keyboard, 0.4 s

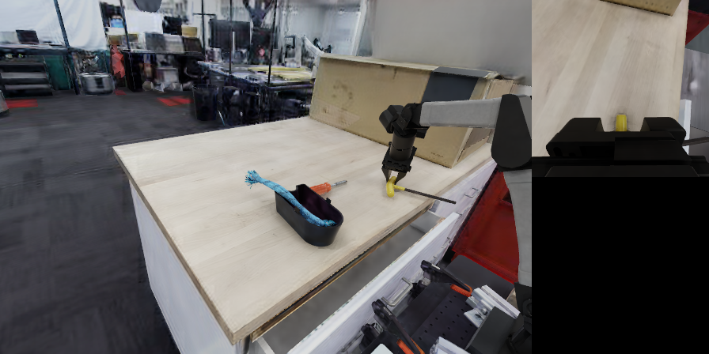R 440 378 729, 34 84 43, 81 -3 -58, 18. Camera 393, 4 48 88, 100 -8 0

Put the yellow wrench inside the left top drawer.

> d1 z17
